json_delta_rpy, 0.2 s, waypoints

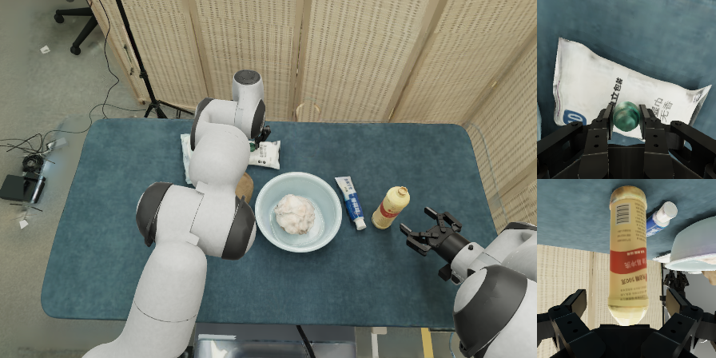R 467 -355 167, 75 56 -37, -60 80 0, 85. L 734 133 66, 0 0 -100, 30 -95 0, 27. Camera 42 32 1122, 47 3 -88, 8 -100 1

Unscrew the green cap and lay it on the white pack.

{"right": {"position": {"x": -3.3, "y": -2.3, "z": 2.1}, "rotation": {"roll": 0.1, "pitch": -0.1, "yaw": 0.0}}, "left": {"position": {"x": 0.6, "y": -0.2, "z": -4.5}, "rotation": {"roll": -0.1, "pitch": -0.1, "yaw": -0.2}, "grip": 0.00}}
